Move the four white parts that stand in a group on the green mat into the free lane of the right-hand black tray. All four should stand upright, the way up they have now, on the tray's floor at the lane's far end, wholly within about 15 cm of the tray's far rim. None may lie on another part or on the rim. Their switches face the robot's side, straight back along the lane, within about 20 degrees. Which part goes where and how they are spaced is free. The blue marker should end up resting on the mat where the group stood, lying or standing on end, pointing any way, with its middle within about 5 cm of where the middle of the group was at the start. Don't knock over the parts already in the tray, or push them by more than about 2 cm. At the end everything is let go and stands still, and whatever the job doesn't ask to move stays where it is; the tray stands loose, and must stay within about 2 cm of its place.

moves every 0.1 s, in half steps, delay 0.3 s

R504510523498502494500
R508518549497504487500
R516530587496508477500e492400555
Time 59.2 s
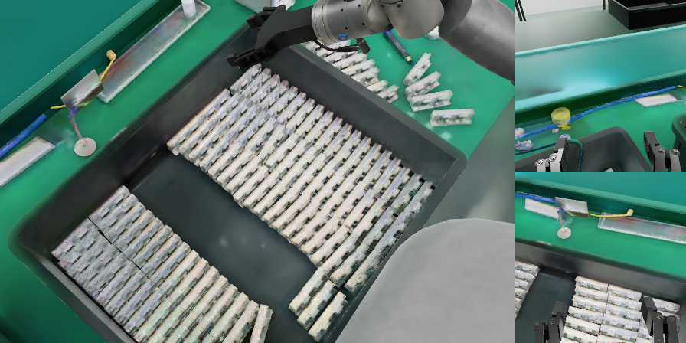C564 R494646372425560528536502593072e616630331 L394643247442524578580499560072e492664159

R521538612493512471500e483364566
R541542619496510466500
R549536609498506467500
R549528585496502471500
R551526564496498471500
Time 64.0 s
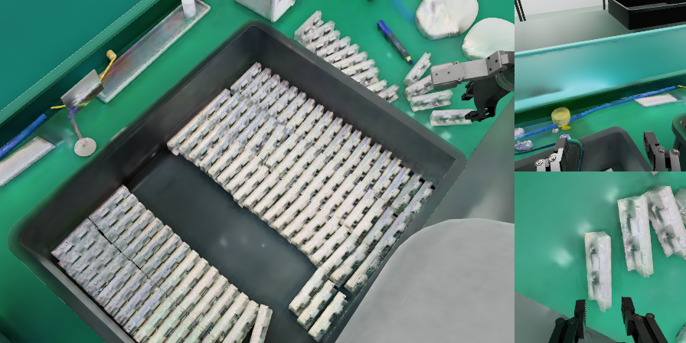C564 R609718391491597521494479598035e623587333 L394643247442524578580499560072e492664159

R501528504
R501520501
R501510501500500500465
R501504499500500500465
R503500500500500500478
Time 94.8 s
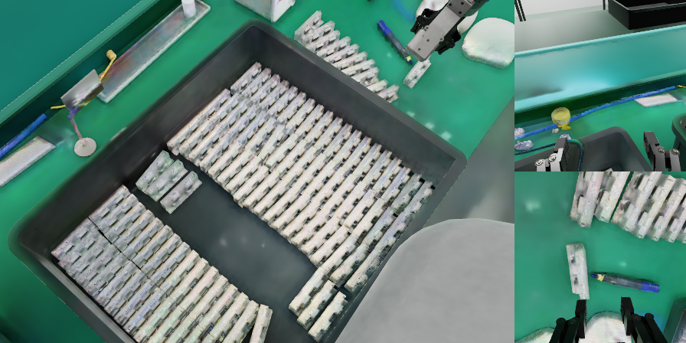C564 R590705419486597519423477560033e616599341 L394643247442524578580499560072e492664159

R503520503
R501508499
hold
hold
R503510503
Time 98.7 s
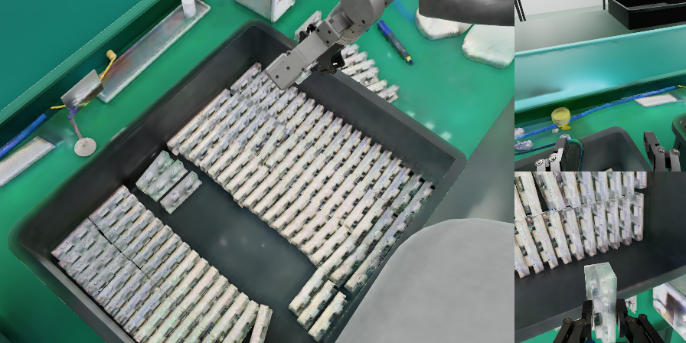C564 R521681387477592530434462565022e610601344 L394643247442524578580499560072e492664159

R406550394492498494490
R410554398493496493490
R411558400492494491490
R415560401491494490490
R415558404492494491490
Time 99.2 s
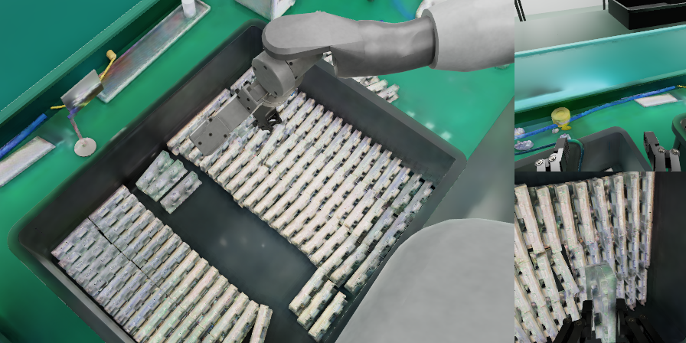C564 R496689363481594528432467565022e587614351 L394643247442524578580499560072e492664159

R427550418493494493490
R439542431493496493490e409510479
R459528456496498496490e437496486
R471512480
R488504495
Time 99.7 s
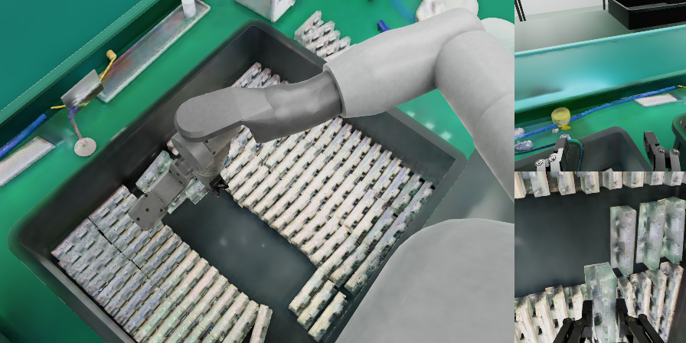C564 R475705337489598518426480565022e559624349 L394643247442524578580499560072e492664159

R496502498
hold
hold
hold
R500512503
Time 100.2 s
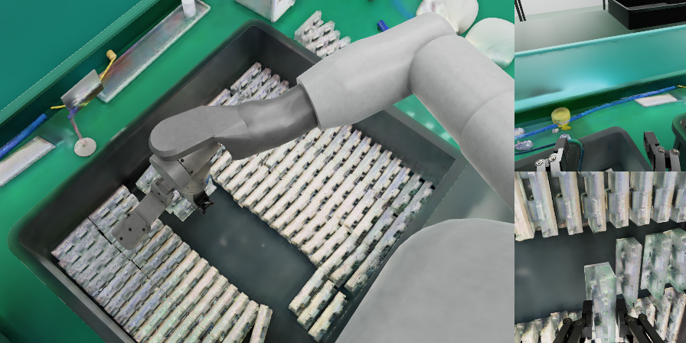C564 R472707334489598519426479564022e552625347 L394643247442524578580499560072e492664159

R498522504500500497490
R498538504
R497546505
R501548504
R497540503
R488524508
R482512513
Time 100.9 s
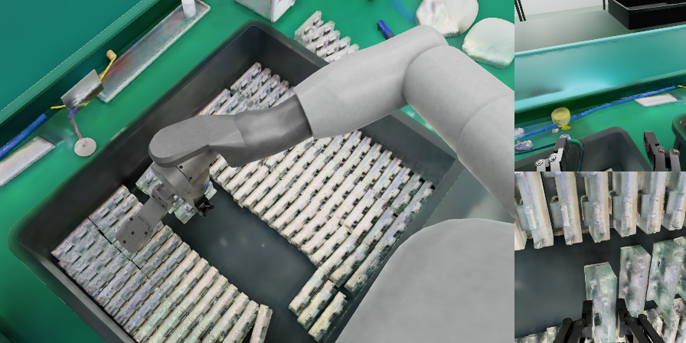C564 R471716335490598519426480564022e551628345 L394643247442524578580499560072e492664159

R478504520
R476498521
R473496521
R476496521
R482496516
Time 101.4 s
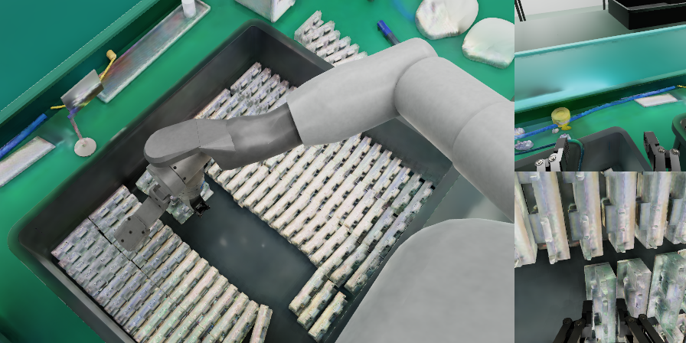C564 R468720338491598518425481564022e548631342 L394643247442524578580499560072e492664159

R487496512
R491496508501500501514
R493496507501500501506
R494496505
R497496503
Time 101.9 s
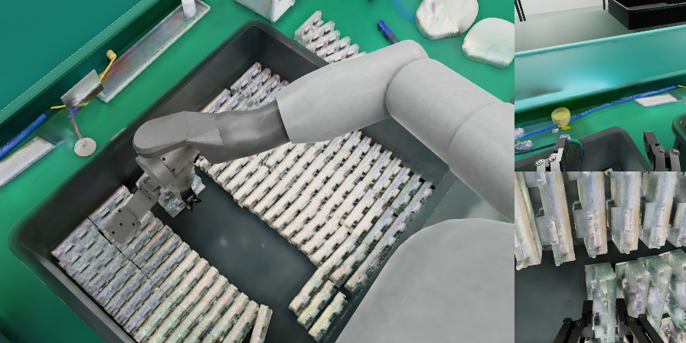C564 R465720341491598518425481564022e546630341 L394643247442524578580499560072e492664159

R497496503
R496496501
R496496501
hold
hold
hold
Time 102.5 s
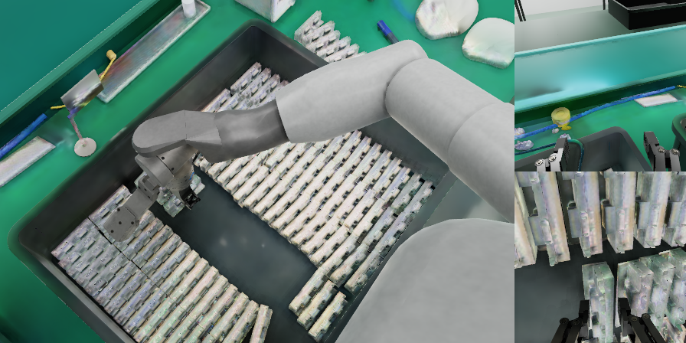C564 R464720341490598519426480564028e546630342 L394643247442524578580499560072e492664159

hold
R501486499
R503472495
R514452507498498504500
R526438517497498508500
R548434551495500515500
R561438572493498519500
R576444593493500522500
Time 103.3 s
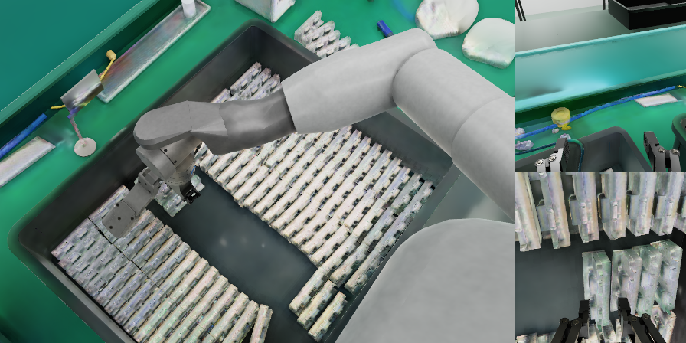C564 R466713342488598518425479563028e550627344 L394643247442524578580499560072e492664159

R581446594490500525500
R586448600491502524500
R589452600492506521500
R592460595492512518500
R595466595495518515500
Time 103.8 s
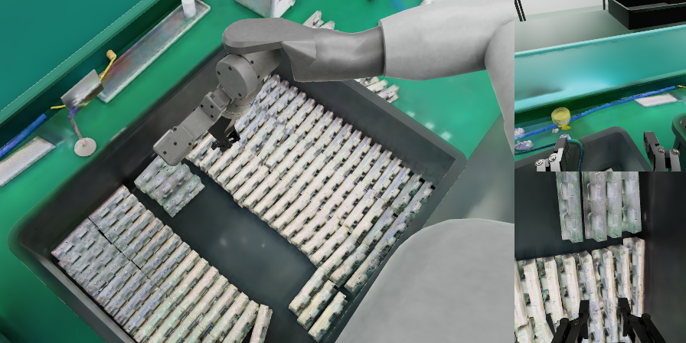C564 R481696362467594511429468563028e580618351 L394643247442524578580499560072e492664159

R601474593496526511500
R601480587495530510500
R605488583497538505500
R610494582497544503500
R612500575496548498500
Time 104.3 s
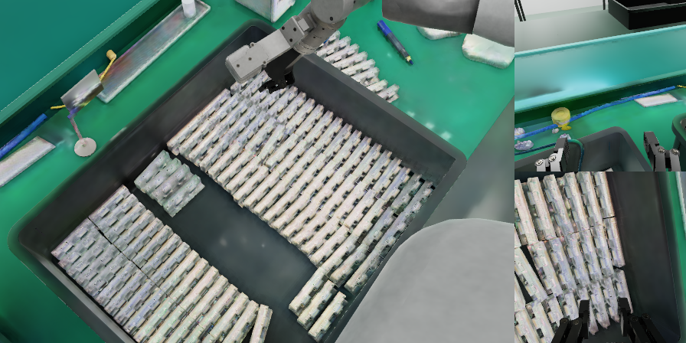C564 R503685385453588511445462574028e604607347 L394643247442524578580499560072e492664159

R614506575496552496500
R613510571495554497500
R612512569495554497500
R608518565496554498500
R601524557496554501500
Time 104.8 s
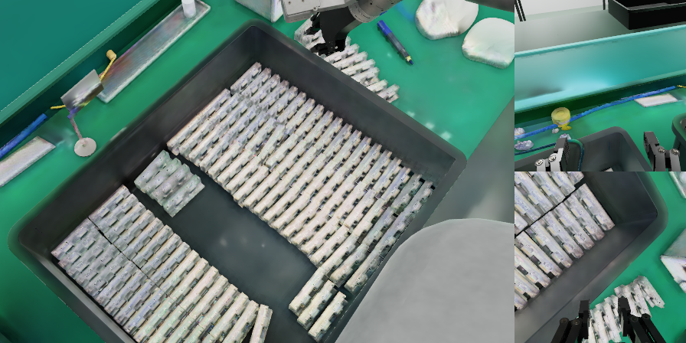C564 R529683406459587527483463591028e615598341 L394643247442524578580499560072e492664159

R598534550494554502500
R594540545494552505500
R587550538494552508500
R581556535494552508500
R573564529495550510500
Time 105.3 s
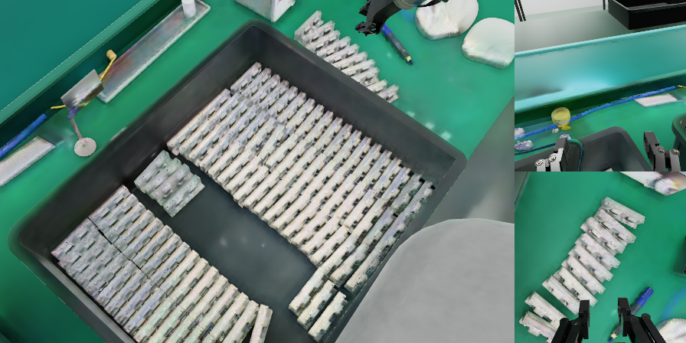C564 R554688422473587541530467590028e618596339 L394643247442524578580499560072e492664159

R571566526496550511500
R574568523494552511500
R575566524494552511500
R558566526495538507500
R539566527497526503500
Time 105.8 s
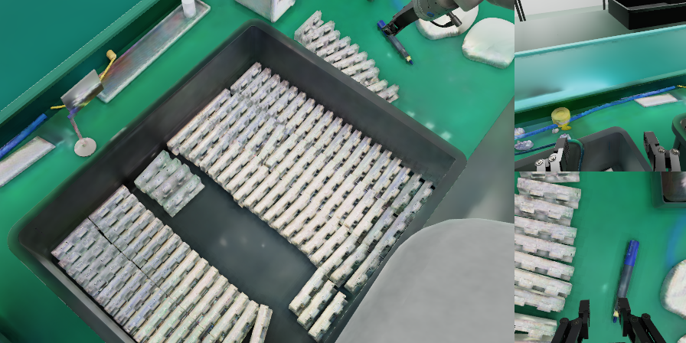C564 R572701432484587548572477565028e615599341 L394643247442524578580499560072e492664159

R517554522499512501500
R508540515e481546503
R505522506e493530498
R507514496
R504506496
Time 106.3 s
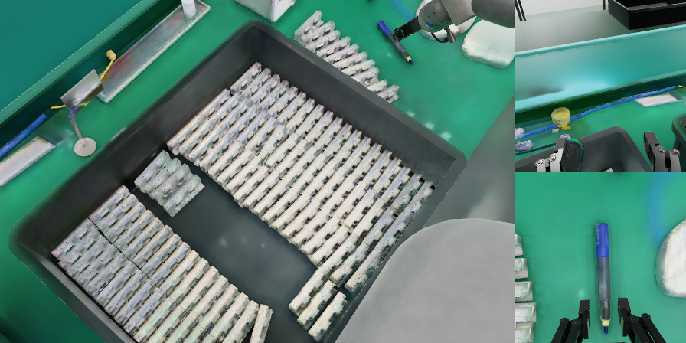C564 R581715440492587549587482546028e608609345 L394643247442524578580499560072e492664159

R503504497
R502504496
R502504496
R502502496
hold
hold
